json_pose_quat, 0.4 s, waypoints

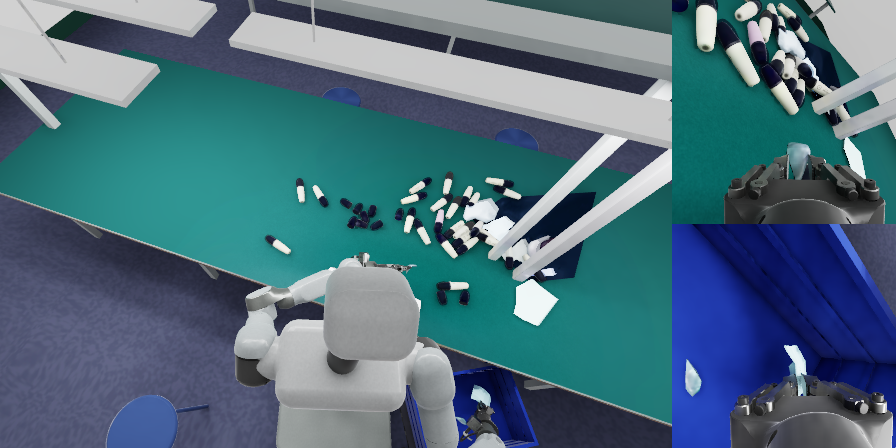R -57 -621 -165, 50 -29 -82, 63 -52 57, 9. L 435 -286 124, 28 -87 -40, -36 -48 80, 23. Camera -115 21 1454, 49 0 -87, 3 -100 1
{"right": {"position": [-0.057, -0.621, -0.165], "rotation": [0.251, 0.856, 0.419, 0.167], "gripper": 0.009}, "left": {"position": [0.435, -0.286, 0.124], "rotation": [0.501, 0.834, -0.084, 0.217], "gripper": 0.023}}

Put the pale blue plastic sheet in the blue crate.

{"right": {"position": [-0.058, -0.614, -0.249], "rotation": [0.285, 0.851, 0.406, 0.172], "gripper": 0.000}, "left": {"gripper": 0.000}}
